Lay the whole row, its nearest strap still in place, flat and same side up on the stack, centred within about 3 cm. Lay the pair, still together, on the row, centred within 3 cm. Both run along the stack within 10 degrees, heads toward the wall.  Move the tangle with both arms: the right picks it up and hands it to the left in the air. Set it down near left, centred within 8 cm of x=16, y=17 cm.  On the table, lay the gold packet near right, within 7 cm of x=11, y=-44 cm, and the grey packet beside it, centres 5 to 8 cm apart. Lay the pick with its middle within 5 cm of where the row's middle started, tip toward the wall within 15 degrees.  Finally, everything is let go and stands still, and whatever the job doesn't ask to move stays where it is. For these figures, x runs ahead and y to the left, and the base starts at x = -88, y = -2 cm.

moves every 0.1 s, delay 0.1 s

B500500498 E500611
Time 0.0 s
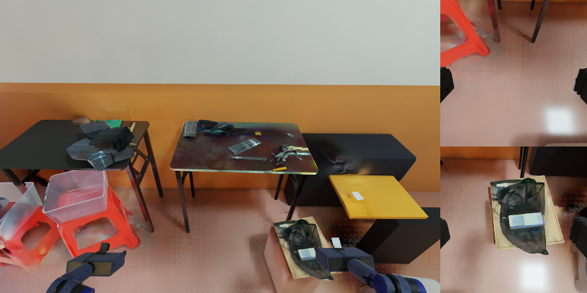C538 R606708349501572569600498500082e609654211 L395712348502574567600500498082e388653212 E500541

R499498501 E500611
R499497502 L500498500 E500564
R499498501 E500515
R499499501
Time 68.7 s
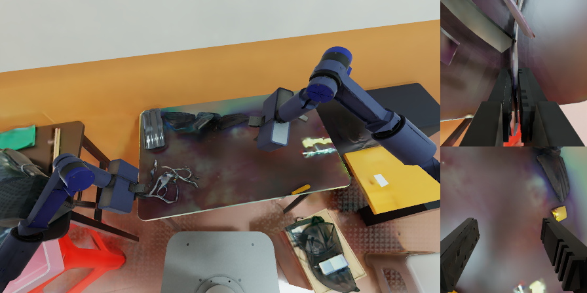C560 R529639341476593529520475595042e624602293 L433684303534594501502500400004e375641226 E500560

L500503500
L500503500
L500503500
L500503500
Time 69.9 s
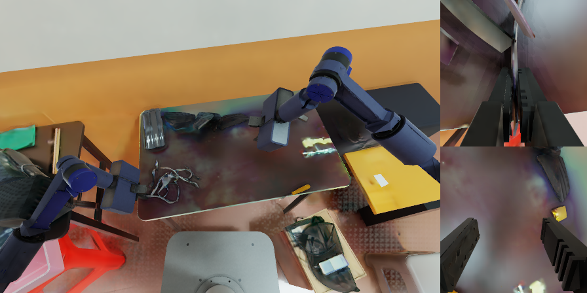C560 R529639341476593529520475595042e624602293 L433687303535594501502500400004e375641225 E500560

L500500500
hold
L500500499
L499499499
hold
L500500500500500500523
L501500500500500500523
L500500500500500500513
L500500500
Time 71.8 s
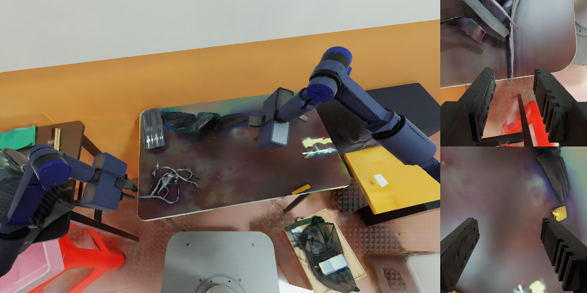C560 R529639341476593529520475595042e624602293 L427671302534594500502500400032e372640229 E500560

L495485500500500500540
L499497501500500500526
L500500500500500500509
hold
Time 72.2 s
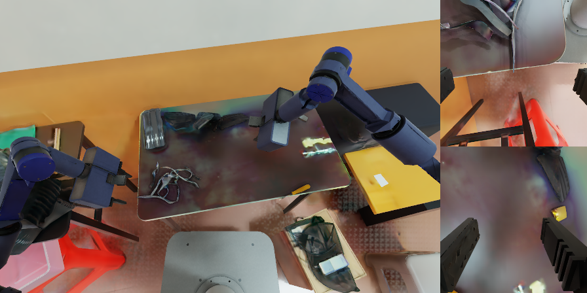C560 R529639341476593529520475595042e624602293 L425665302535594501501500400081e371639232 E500560

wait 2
R504505498499499499500e502502498
R513515494498496497500e508506493
R525527488497492494500e516511487
R537537481496488491500e522515480
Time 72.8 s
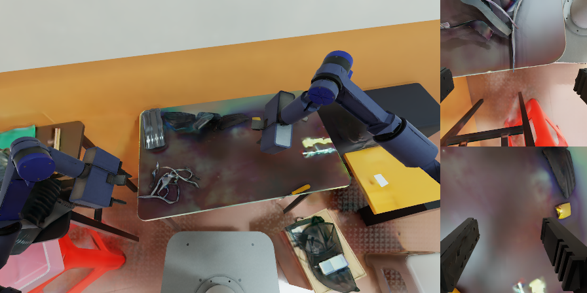C560 R533644339478594527514476596042e627603290 L425665302535594501502500400081e371639232 E500560

R545544474495486490500e526516475
R549547469493484489500e529516472
R551546464492483489500e529514470
R550543462492483491500e529512469
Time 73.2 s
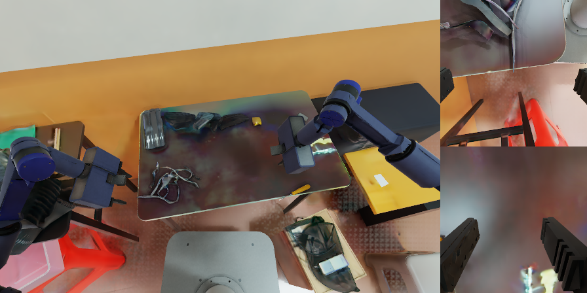C560 R553662327489598515487484598042e637609280 L425665302535594501502500400081e371639232 E500560

R547538462492484492500e527509470
R541531465492486493500e522506475
R531522473494489495500e516503481
R518512484496494497500e509502489
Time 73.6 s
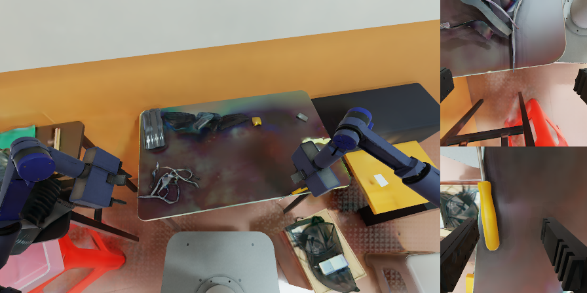C560 R571677312498600502463497593042e648613269 L425665303535594501502500400081e371639232 E500560

R506504494e503501496
hold
hold
hold
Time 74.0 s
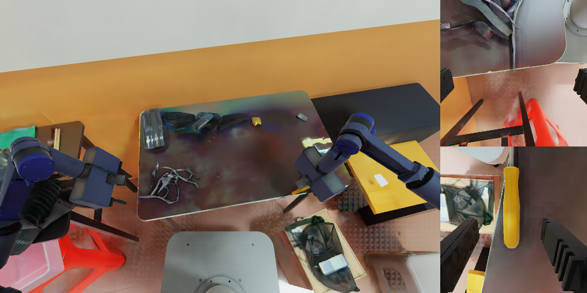C560 R574679310500600499459500591042e649614267 L425665303535594501502500400081e371639232 E500560

hold
R498506499
R497512499500501500500
R497511499
R498511499
R500513500
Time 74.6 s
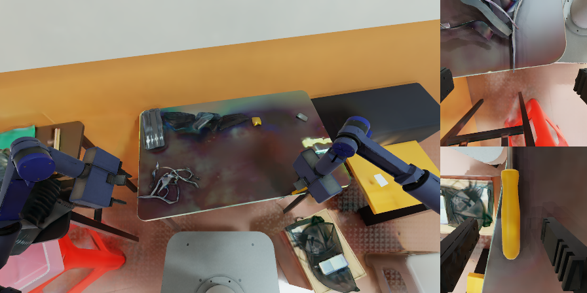C560 R574683309500600499460500592042e649615266 L425665303535594501502500400081e371639232 E500560

R500508500
R500504499
R500504499
R500502500500500500460
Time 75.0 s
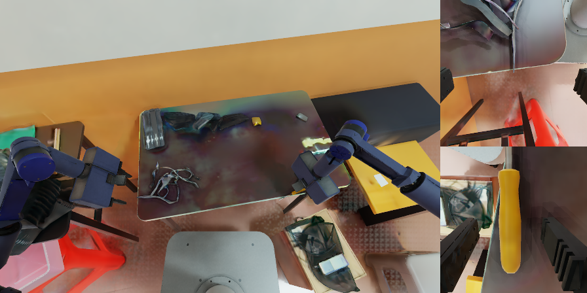C560 R573686309500600499460500592042e648616265 L425665303535594501502500400081e371639232 E500560

R500500500500500500460
R500500500500500500472
R500501500500500500488
R500501500500500500488
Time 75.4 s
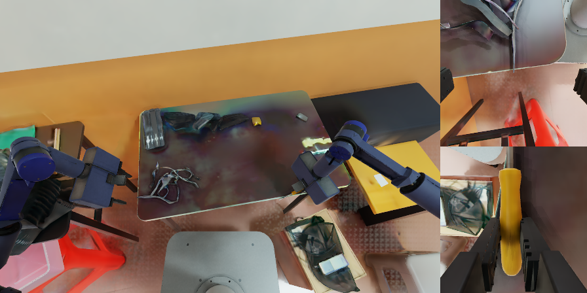C560 R574686309500600499460500592013e648616265 L425665303535594501502500400081e371639232 E500560

R500500500500500500488
R500496499
R500492500
R500485500
R500479500
R495479504500508500490
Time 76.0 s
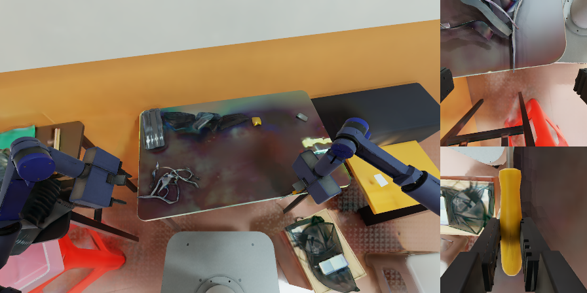C560 R573682309500600499460501592013e648615266 L425665303535594501502500400081e371639232 E500560

R490481508500516500490
R493489506500509500490
R498497502
hold
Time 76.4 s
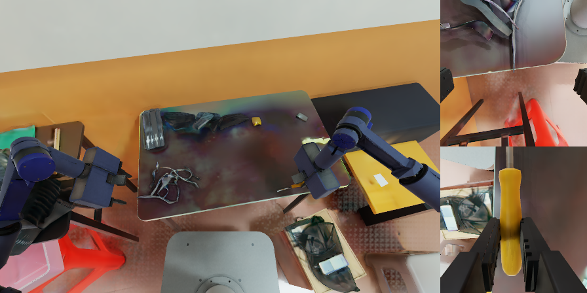C560 R571675311500600499473501596013e645615269 L425665303535594501502500400081e371639232 E500560

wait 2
R499501501500502500490e500501500
R496502506501506500490e496502501
R492503513501510501490e490504504
R487503519501515501490e485505507
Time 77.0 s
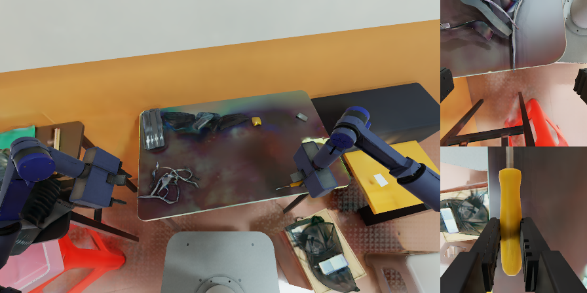C560 R570676313500600500479500598013e644616269 L425665303535594501502500400081e371639232 E500560

R483504524502519501490e479505510
R480505528502522502490e475506511
R478505529501525502490e471506512
R475505529500527502490e467505513
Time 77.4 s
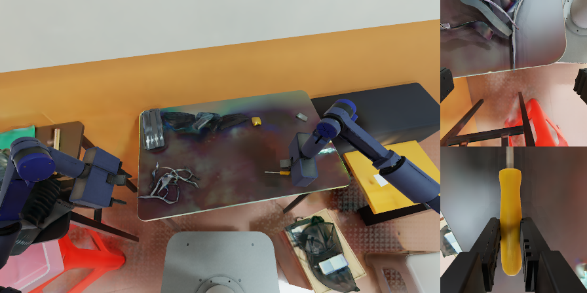C560 R563678324498600502511498599013e635618273 L425665302535594501502500400081e371639232 E500560

R473505529500529502490e465504514
R472505528500530501490e463502514
R470505525500529501490e462501513
R469505522499529501490e461500511
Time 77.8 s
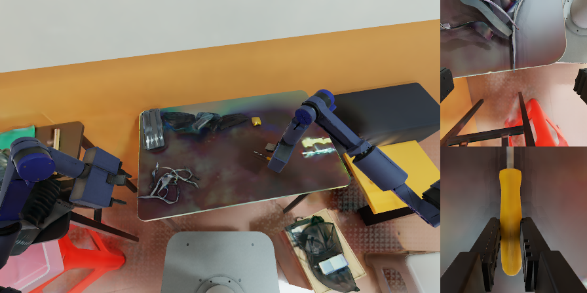C560 R551680336498600503555499584013e619619279 L425665302535594501502500400081e371639232 E500560

R469505519499528501490e461498510
R469504515499526501490e463497509
R471504511498525501490e465495508
R473503508498522500490e467494507
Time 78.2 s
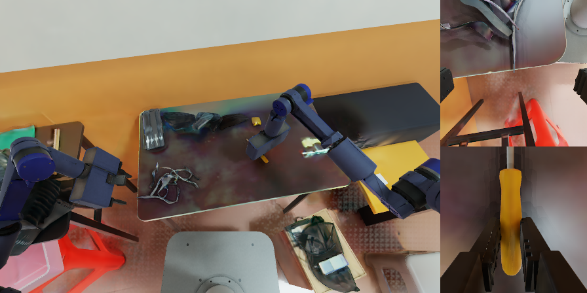C560 R537683344498600502588501548013e602618283 L425665302535594501502500400081e371639232 E500560

R475503506498519500490e470494505
R478502503499517500490e475495504
R482502501499513499490e480495503
R487501501499509499490e484496502
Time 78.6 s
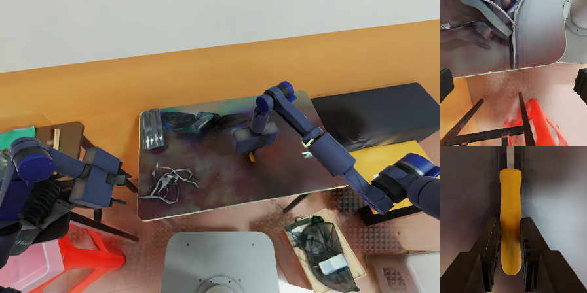C560 R529684346499600500597501526013e592616285 L425665302535594501502500400081e371639232 E500560

R492500500499505500490e491498501
R497500500e498500500
hold
hold
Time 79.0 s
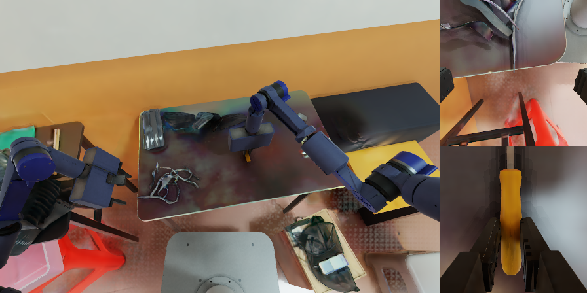C560 R526684346500600499598501520012e588615286 L425665302535594501502500400081e371639232 E500560

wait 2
R500502500
R500503500
R500503500
R500503499
R500503499
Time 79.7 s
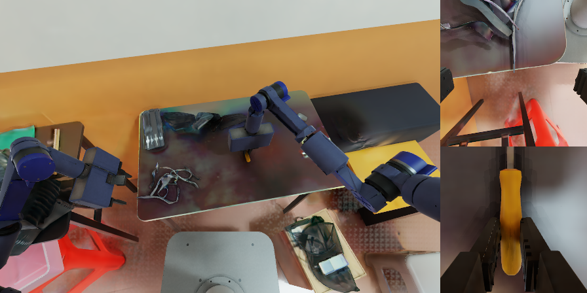C560 R526685347499600499598501519013e588615286 L425665302535594501502500400081e371639232 E500560

R500503500
R500503500
R500503500
R500503500
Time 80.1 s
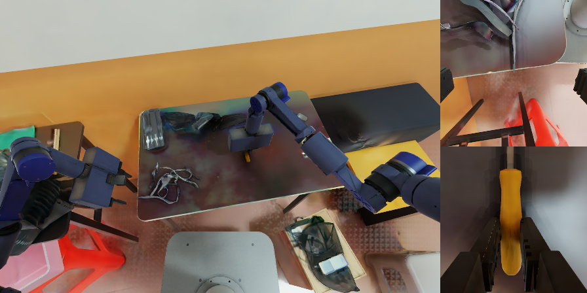C560 R526686347499600499598501519013e588615285 L425665302535594501502500400081e371639232 E500560

R500500500
R500500500
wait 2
R500501500500500500517
R500500500500500500517
R500500500500500500510
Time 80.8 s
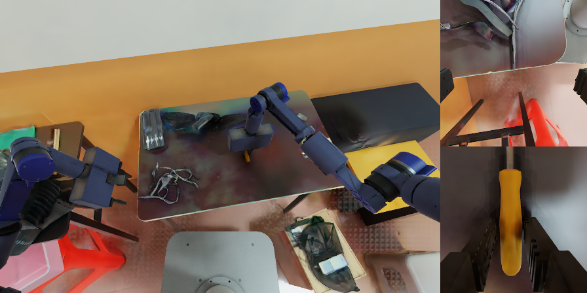C560 R526686347499600499598501519023e588615285 L425665302535594501502500400081e371639232 E500560

hold
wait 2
R500496500
R500492500
R500485500
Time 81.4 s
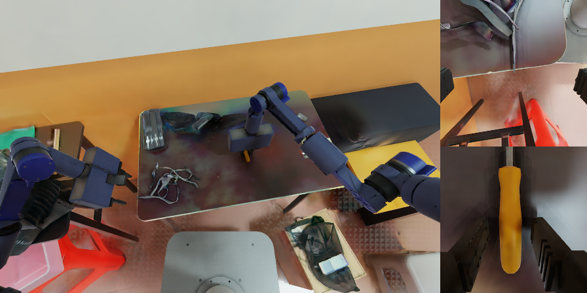C560 R526685347500600499598501519028e588615286 L425665302535594501502500400081e371639232 E500560

R500479500
R502479507506500501533
R504480513512500502533
R504490508507500502520
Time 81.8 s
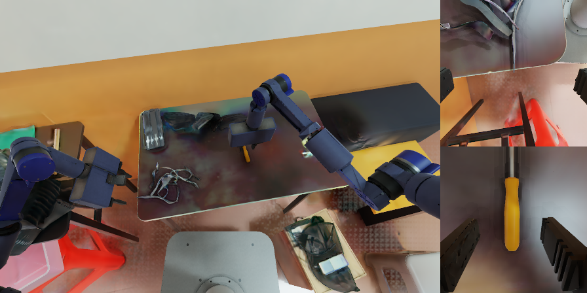C560 R526676349498600505598501520050e590615286 L425665302535594501502500400081e371639232 E500560

R502499501
hold
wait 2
R501502509501500500500e500497503
R507506531503500501500e500490510
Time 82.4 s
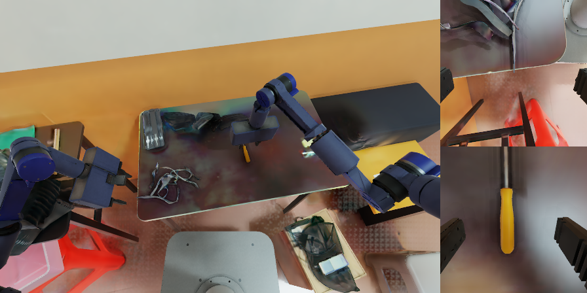C560 R527676351497600509598501520061e593614287 L425665302535594501502500400081e371639232 E500560

R515508554506500501500e501481517
R522507568508500502500e501475521
R527503569509501502500e502473521
R527501558508502501500e501476518
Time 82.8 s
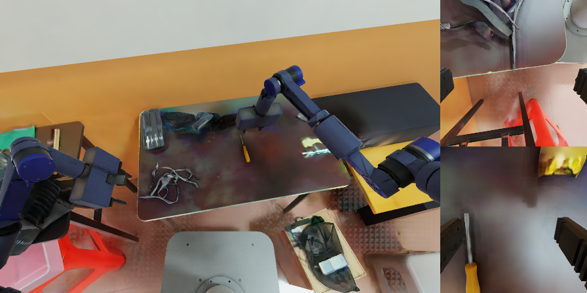C560 R536679378494598521598502520061e594607293 L425665302535594501502500400081e371639232 E500560

R519499536505501500500e500484511
R507499513e499493505
R501500502
hold
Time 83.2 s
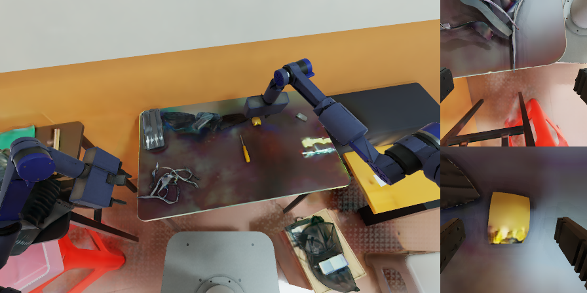C560 R540679387494597525598501519061e594602297 L425665302535594501502500400081e371639232 E500560

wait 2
R499506501500505500500
R499512501500511500500
R498511500500510500500
R498511500500504500500
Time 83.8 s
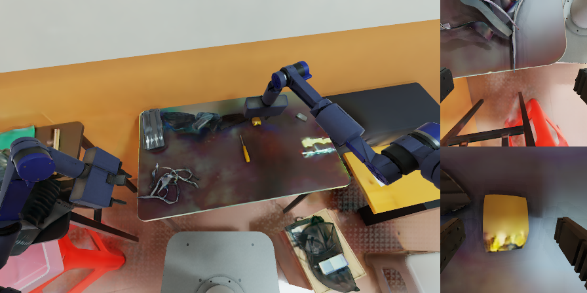C560 R541682387497597526600501509061e592602297 L425665302535594501502500400081e371639232 E500560

R499512500
R500507500
R500504500
R500504500
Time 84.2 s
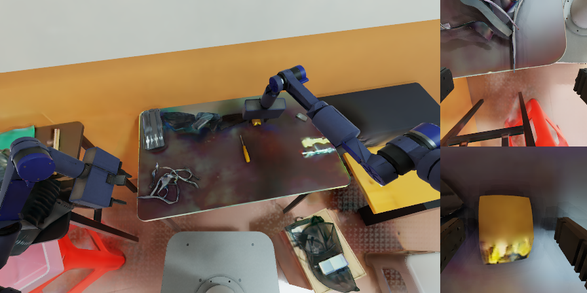C560 R541685388498597526600501506061e590602296 L425665302535594501502500400081e371639232 E500560

R500502500500500500465
R500500500500500500465
R500500500499500500479
R500500500500500500491
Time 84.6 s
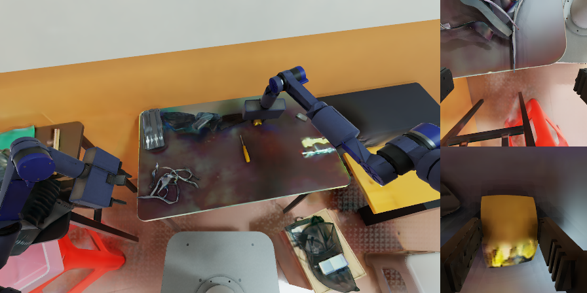C560 R541686388498597526600501506037e590602296 L425665302535594501502500400081e371639232 E500560

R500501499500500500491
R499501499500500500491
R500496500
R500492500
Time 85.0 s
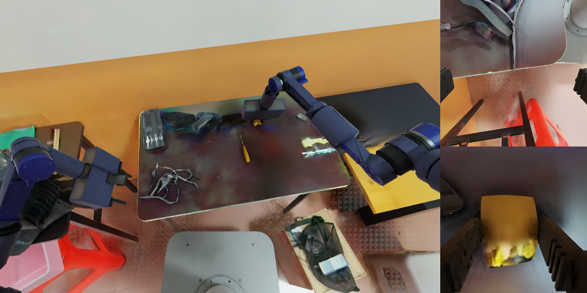C560 R540686387498597526600501507037e590602296 L425665302535594501502500400081e371639232 E500560

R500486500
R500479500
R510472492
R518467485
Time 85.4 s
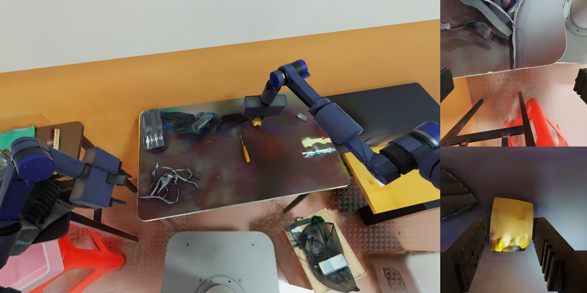C560 R540678387498597526600501507030e592602297 L425665302535594501502500400081e371639232 E500560

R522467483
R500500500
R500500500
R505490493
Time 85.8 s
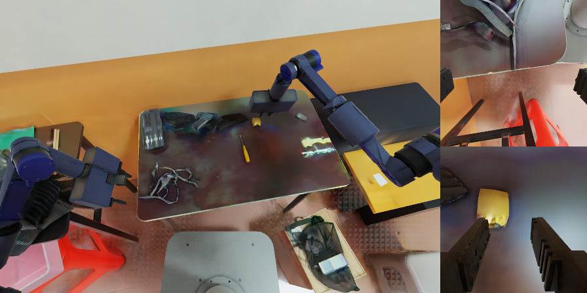C560 R545670383498597526600501507028e600603296 L425665302535594501502500400081e371639232 E500560

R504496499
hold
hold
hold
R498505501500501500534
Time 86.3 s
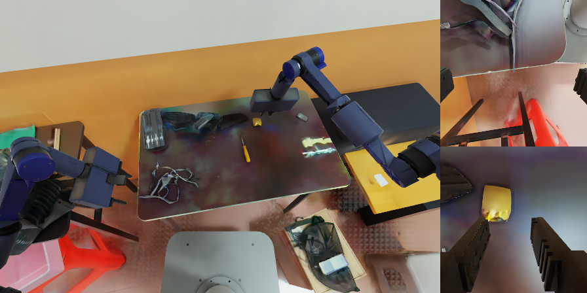C560 R546668383498597526600501507028e602604296 L425665302535594501502500400081e371639232 E500560

R496509502500501500534
R495508502500501500521
R497508502
R497507502
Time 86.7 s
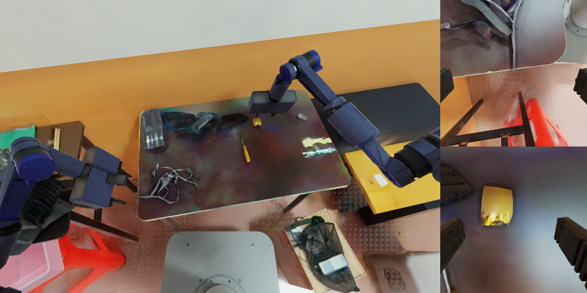C560 R545671383498597526600500505061e600604296 L425665302535594501502500400081e371639232 E500560

R497506502500501500500
R497505502
R498505502500501500500
R498505502
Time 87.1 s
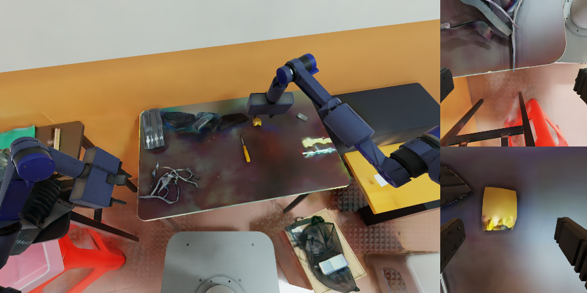C560 R544674384499597526600500504061e598604296 L425665302535594501502500400081e371639232 E500560

R498504501
R498503501499501500500
R498503501
R498503501
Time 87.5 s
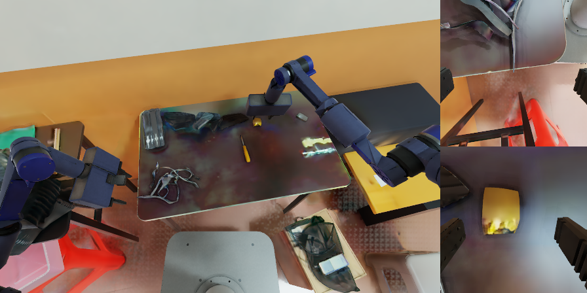C560 R543676384499597525600500503061e596603296 L425665302535594501502500400081e371639232 E500560

R499503501
R499502501
R499502501500501500500
R499503501
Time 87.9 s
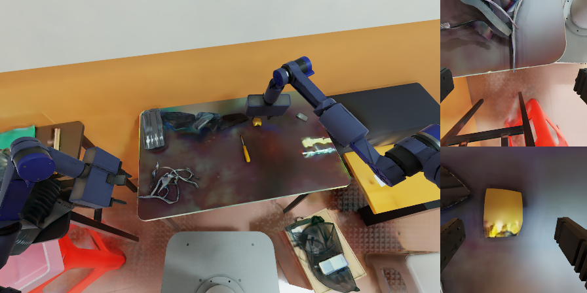C560 R543677385499597525600500502061e595603296 L425665302535594501502500400081e371639232 E500560

R499503501
R499502501
R499502501
R499503501
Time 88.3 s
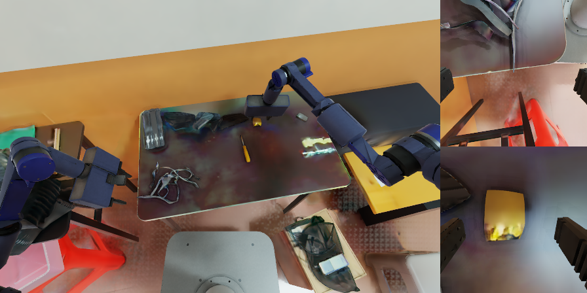C560 R542678385499597525600500501061e594603296 L425665302535594501502500400081e371639232 E500560

R499503501500501500500
R499502501
hold
hold
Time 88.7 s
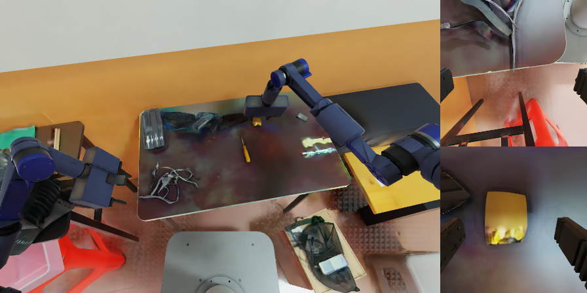C560 R542679385499597525600500501061e592602296 L425665302535594501502500400081e371639232 E500560

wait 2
R498506501500503500500
R497511501500506500500
R496510501500505500500
R498511501
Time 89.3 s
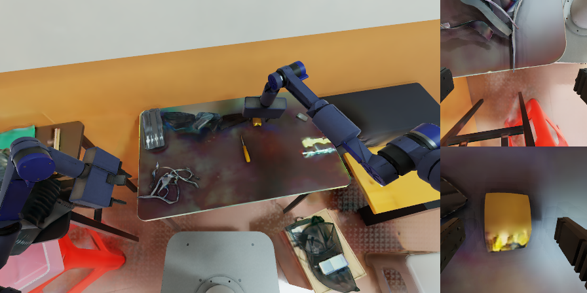C560 R541682386501597525600500495061e590602296 L425665302535594501502500400081e371639232 E500560

R499513500
R500508500
R500503500
R500503500
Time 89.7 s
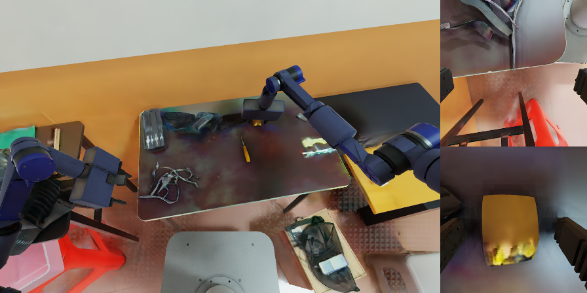C560 R541686386501597525600500494061e588602296 L425665302535594501502500400081e371639232 E500560

R500502499500500500465
R500500499500500500465
R500500500500500500479
R500500500500500500490
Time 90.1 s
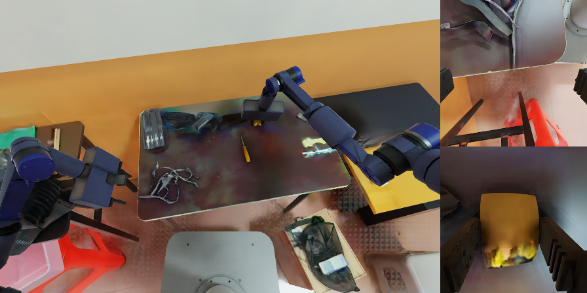C560 R541686386501597525600501494037e588602296 L425665302535594501502500400081e371639232 E500560

R500500500500500500490
R500500500500500500490
R500496500
R500492500
R500485500
R500479500
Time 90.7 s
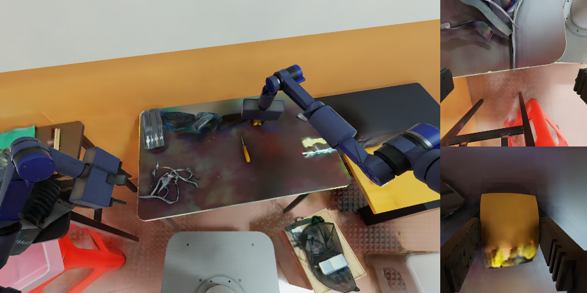C560 R540684386501597525600500494037e589602296 L425665302535594501502500400081e371639232 E500560

R509472493
R518467486
R522466484
R522467483
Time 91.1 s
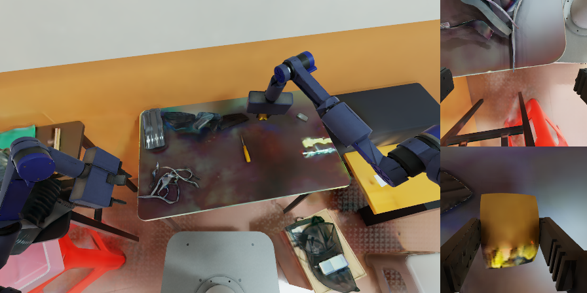C560 R545671382501597525600501494037e598603296 L425665302535594501502500400081e371639232 E500560

R521466483
R522466483
R513481491
R504497498
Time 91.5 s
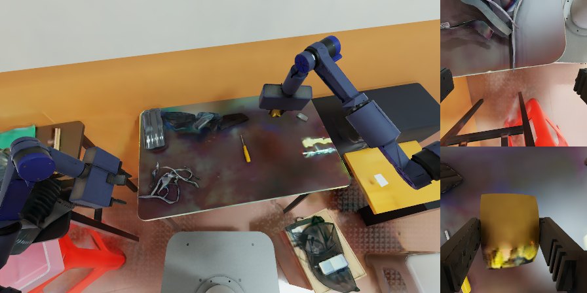C560 R553657376501597525600500494037e610604294 L425665303535594501502500400081e371639232 E500560

hold
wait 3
R506505497500501501490e507505495
R524520488500502503490e523517483
R547536475499503503490e543529466
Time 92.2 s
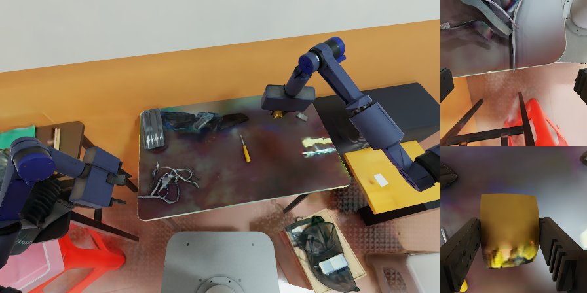C560 R556658374500597525600502494037e615607291 L425665302535594501502500400081e371639232 E500560

R565546461499504502490e558533450
R575546448500503501490e568530437
R578540438e570520429
R571531433500499498490e566507429
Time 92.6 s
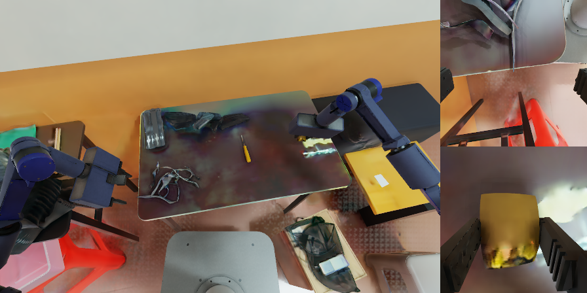C560 R584676356498597525599505489037e638618270 L425665303535594501502500400081e371639232 E500560

R557521436500497496490e556496438
R540512448500496496490e541490453
R523505468500497497490e524492473
R508502488e509496490
